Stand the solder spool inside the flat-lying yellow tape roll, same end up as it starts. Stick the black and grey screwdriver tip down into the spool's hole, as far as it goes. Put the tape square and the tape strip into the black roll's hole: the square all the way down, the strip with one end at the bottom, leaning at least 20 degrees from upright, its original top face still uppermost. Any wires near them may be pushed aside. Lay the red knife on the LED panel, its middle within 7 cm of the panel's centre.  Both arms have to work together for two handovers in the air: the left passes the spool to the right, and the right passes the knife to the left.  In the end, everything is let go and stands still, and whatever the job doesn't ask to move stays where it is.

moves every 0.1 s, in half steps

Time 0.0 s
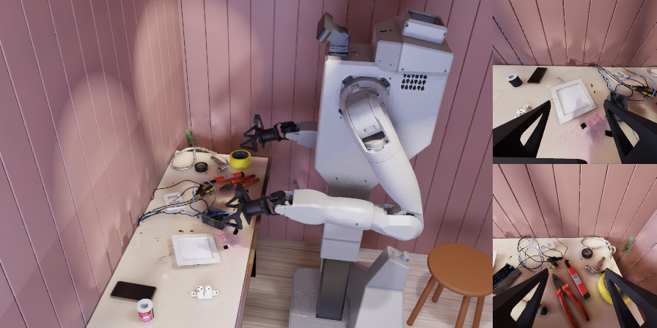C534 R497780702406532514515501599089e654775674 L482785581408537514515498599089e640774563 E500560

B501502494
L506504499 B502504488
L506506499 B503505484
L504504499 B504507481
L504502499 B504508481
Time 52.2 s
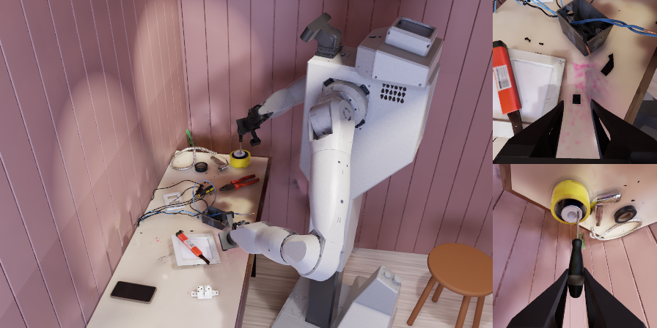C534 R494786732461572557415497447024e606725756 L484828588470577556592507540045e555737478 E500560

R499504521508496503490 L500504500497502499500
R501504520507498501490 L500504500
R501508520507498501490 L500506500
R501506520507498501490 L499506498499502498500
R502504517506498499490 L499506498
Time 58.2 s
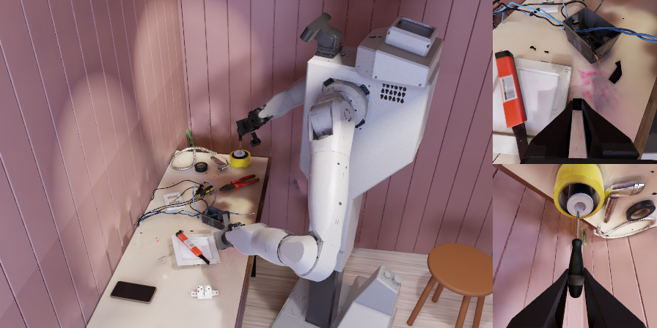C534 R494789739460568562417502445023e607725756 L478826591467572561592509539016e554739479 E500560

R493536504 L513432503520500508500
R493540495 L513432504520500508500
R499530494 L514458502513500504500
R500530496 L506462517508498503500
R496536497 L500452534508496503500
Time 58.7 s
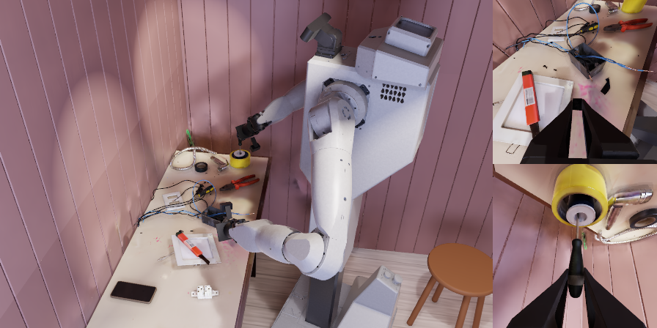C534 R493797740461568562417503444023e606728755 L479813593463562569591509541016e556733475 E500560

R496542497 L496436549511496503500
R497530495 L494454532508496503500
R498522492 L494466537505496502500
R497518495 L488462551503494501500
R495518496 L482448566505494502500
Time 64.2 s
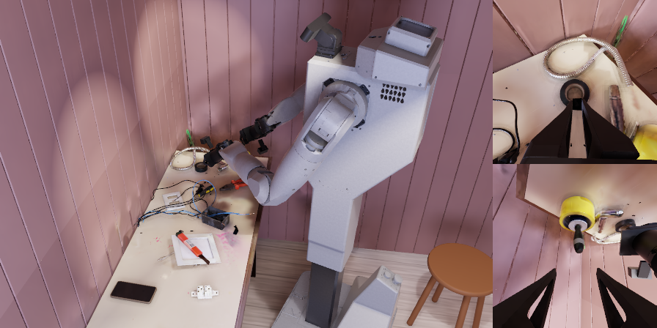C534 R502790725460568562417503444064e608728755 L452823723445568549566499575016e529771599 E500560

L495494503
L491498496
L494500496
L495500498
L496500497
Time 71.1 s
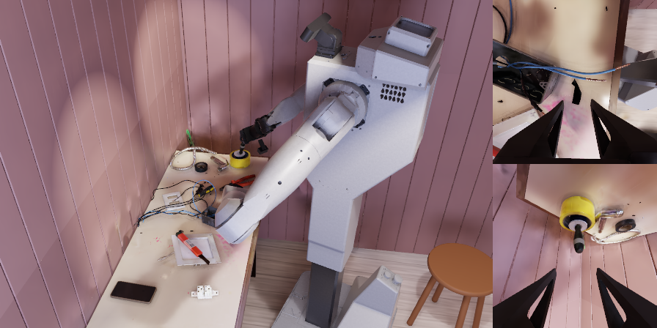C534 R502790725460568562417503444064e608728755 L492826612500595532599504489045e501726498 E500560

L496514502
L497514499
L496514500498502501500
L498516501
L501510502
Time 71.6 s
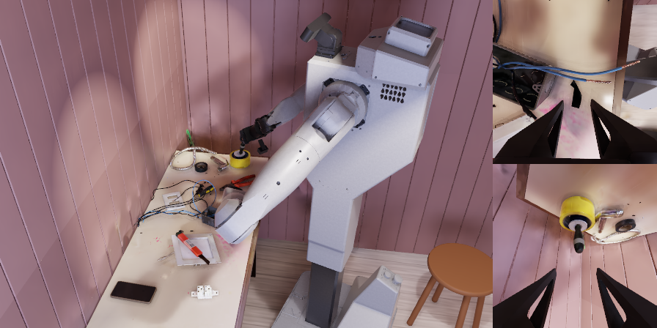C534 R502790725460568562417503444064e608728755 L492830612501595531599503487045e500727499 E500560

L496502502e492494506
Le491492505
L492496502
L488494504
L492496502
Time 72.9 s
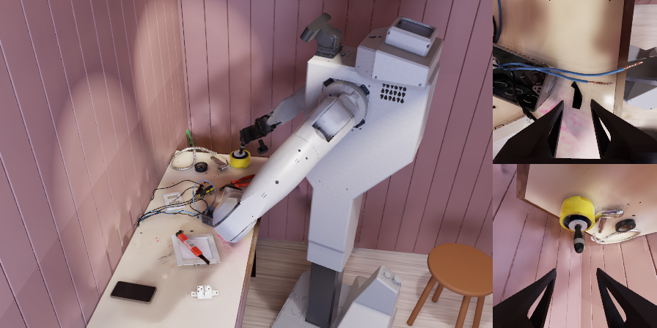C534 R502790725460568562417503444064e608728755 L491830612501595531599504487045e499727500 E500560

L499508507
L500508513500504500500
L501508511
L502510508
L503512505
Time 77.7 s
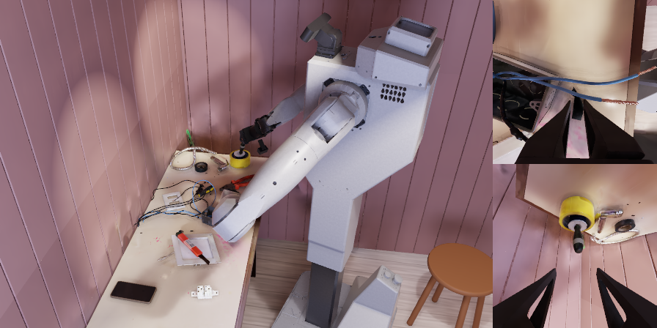C534 R501790725460568562417503444064e607728755 L490835617501593536599505484021e499729503 E500560

L500490496529498499500
L505486488534498496500
L504456478527498495500
L502428470516498496500
L498394483509496500500
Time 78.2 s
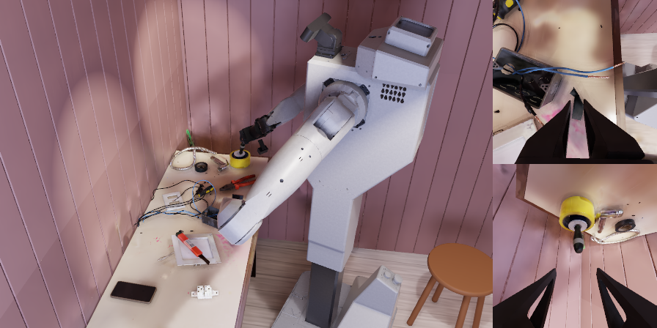C534 R501790725460568562417503444064e608728755 L491828613502584553599506487021e503723494 E500560

L498380496505494502500
L490376525509490504500
L485380546512486505500
L481400568513480504500e500508504
L481412586518478504500e495532521
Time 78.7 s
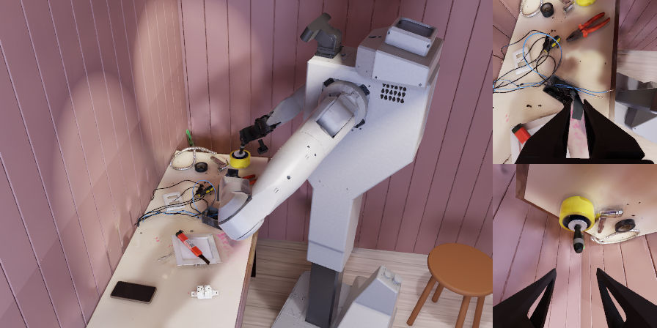C534 R501790725460568562417503444064e607728755 L483797622488578561599514502021e503715489 E500560

L487440588517480503500
L511474573509486495500
L506480560508490498500
L491480565509488500500
L486490570509486500500
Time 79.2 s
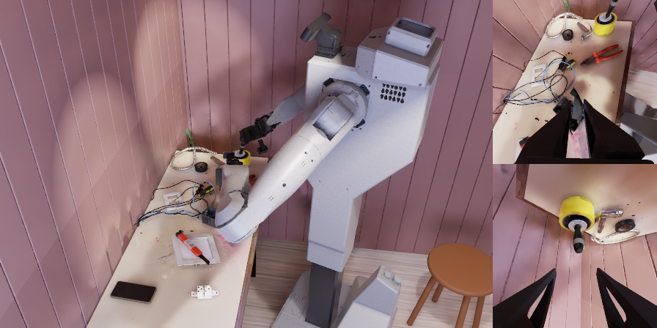C534 R501790725460568562417503444064e607728755 L479790638477572565597515518021e500725498 E500560

L490498564506488499500
L494508568507488496500
L488514569505486497500
L486518561504488498500
L494516568504490495500
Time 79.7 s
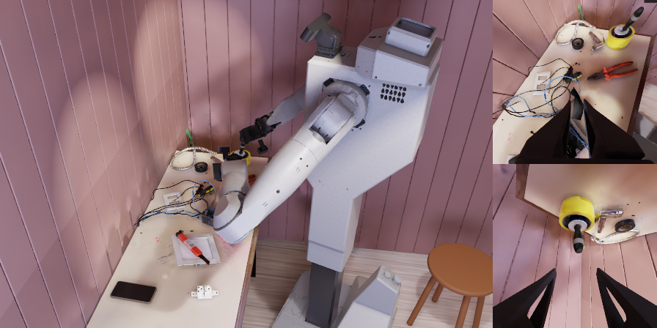C534 R501790725460568562417503444064e607728755 L474793653469570564594514530021e498738511 E500560

L490520568504488495500
L486518561505488497500
L494518566505490497500
L490522568505488497500
L486520561505488497500
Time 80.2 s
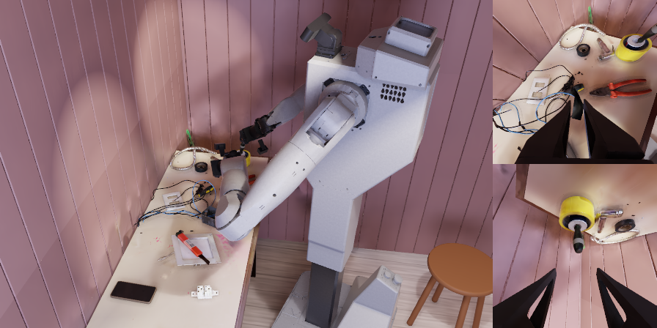C534 R501790725460568562417503444064e607728755 L469798668461568562590514541021e499748526 E500560

L492518567507488496500
L490518568507486496500
L486520561505488497500
L494518566507490496500
L488518569508488498500
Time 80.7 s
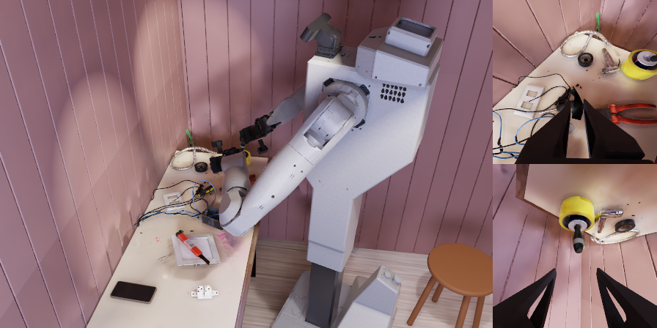C534 R501790725460568562417503444064e607728755 L464803682454565560585511552021e501757542 E500560

L485516562508488498500
L489516566510488497500
L485518568508486498500
L485518562506488499500
L493514569508490498500e528528573
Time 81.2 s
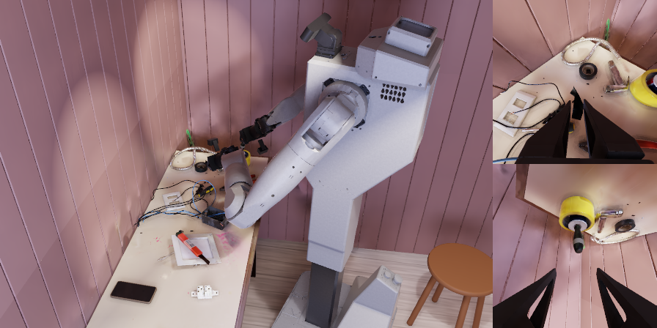C534 R501790725460568562417503444064e607728755 L459808696447562558578508562021e505763558 E500560

L485514571510486497500e534526579
L485516564510486497500
L496520567508490498500
L493522564508490498500
L484518557506488499500
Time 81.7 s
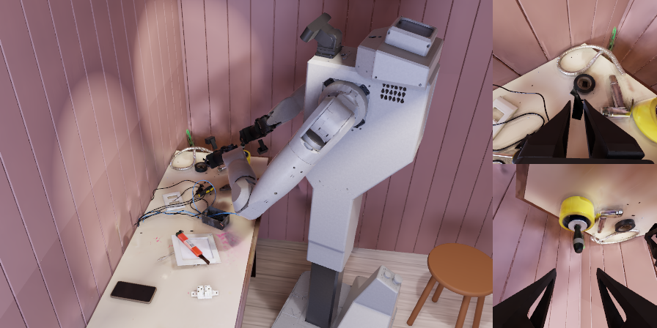C534 R501790725460568562417503444064e607728755 L455815710441559555570504571021e511767574 E500560

L496506540504494498500
L491502531504496500500
L486506525507496501500
L479516515504494500500
L487516514
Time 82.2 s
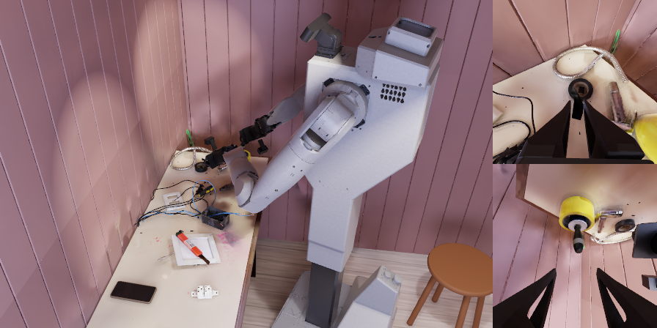C534 R501790725460568562417503444064e607728755 L453819715438558554567502574021e513767583 E500560

L489508514503498501500
L492500520e513502520
L496500518504498500500e513502520
L497504515
L497510513
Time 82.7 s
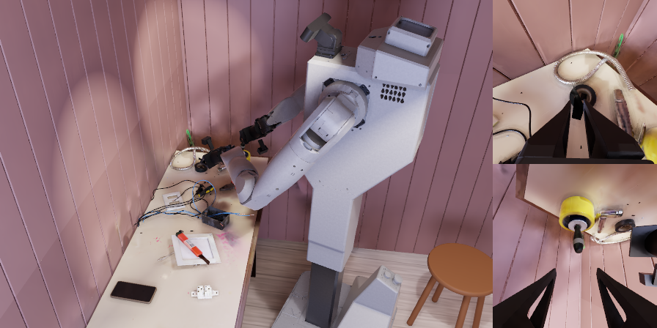C534 R501790725460568562417503444064e607728755 L449820718436556553565502576021e515767587 E500560

L499508507502500499500
L503502505
L503496505
L503496505
L502498504
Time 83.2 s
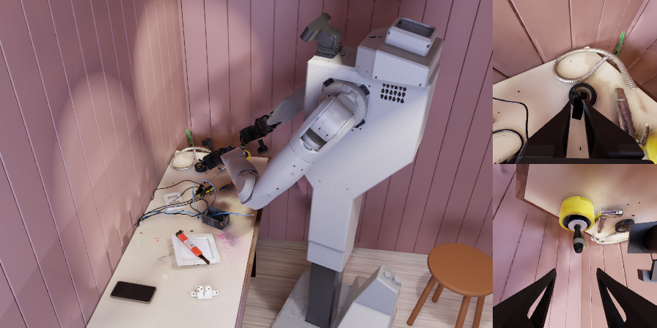C534 R501790725460568562417503444064e607728755 L449821718436556553565502576021e515767588 E500560

hold
hold
hold
L495500512
L487502522
L477502539
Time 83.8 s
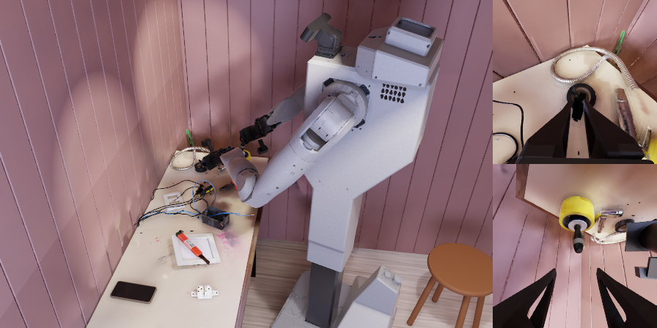C534 R501790725460568562417503444064e607728755 L448823720437556553565501576021e515766591 E500560

L469498554
L475504549
L485510537
L498522514
L504532495
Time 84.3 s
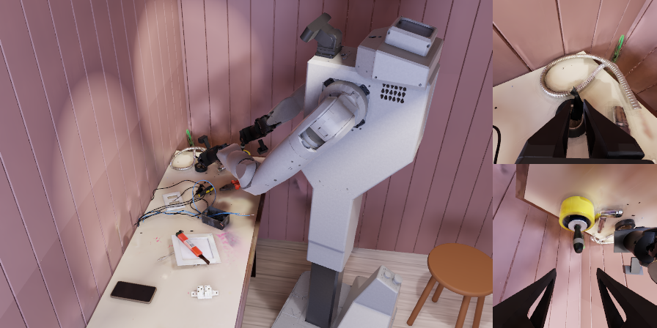C534 R501790725460568562417503444064e607728755 L444825730437555554565500576021e516762603 E500560

L505520493500500500514
L499510494500500500511
L499506494499500498506
L497502495
L497502495
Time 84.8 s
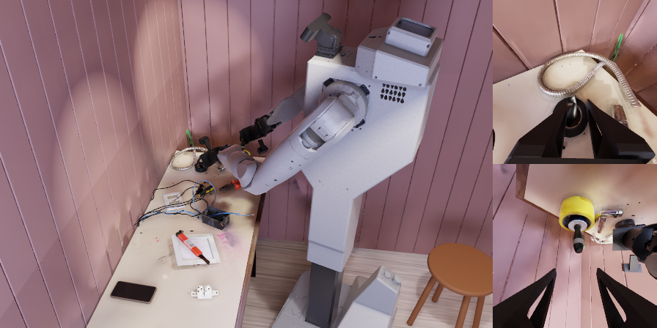C534 R501790725460568562417503444064e607728755 L445826730437555555565499576032e516763602 E500560

L497504495
L525470474
L552436453
L568414440
L568416431
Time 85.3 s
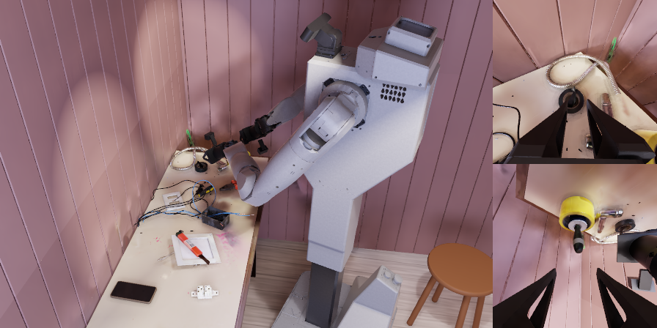C534 R501790725460568562417503444064e607728755 L454814722437555554565500576032e516767591 E500560

L542448456e520526438
L518482482e518514477
L504508494
L512504505
L505500504
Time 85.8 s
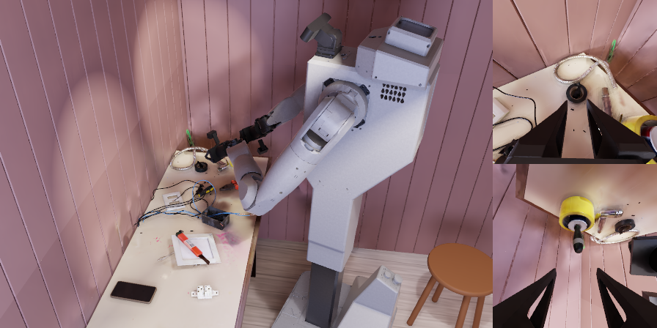C534 R501790725460568562417503444064e607728755 L456810717436555554565500576032e517770583 E500560

L505498504
L504498503
hold
hold
hold
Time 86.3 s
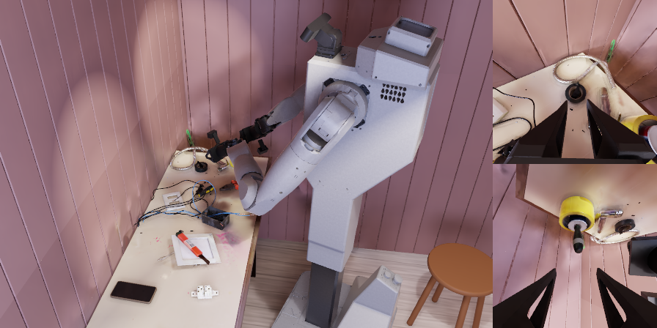C534 R501790725460568562417503444064e607728755 L456810717436555554565500576032e517770583 E500560

hold
hold
hold
hold
hold
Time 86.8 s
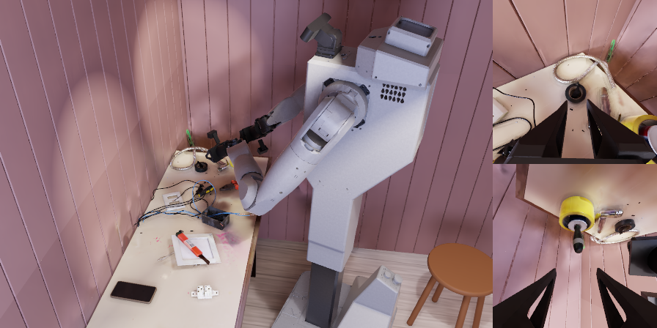C534 R501790725460568562417503444064e607728755 L456810717436555554565500576032e517770583 E500560

hold
hold
hold
hold
hold
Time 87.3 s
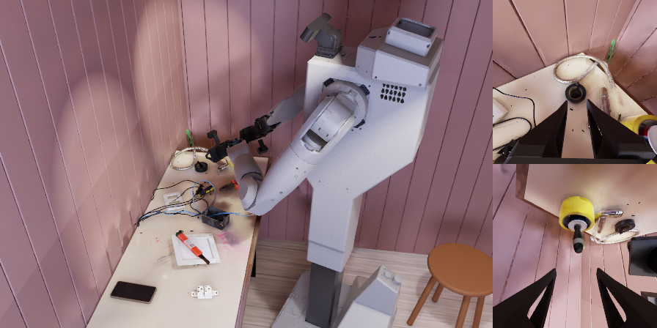C534 R501790725460568562417503444064e607728755 L456810717436555554565500576032e517770583 E500560

done
